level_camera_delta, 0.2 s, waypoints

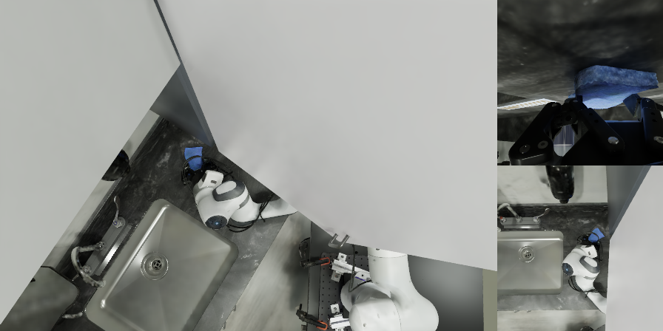R -209 1395 245, -30 65 70, -92 0 -39, 58. Camera 1410, 0 99 16, 100 0 0

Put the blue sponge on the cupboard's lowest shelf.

R507486496500500499460
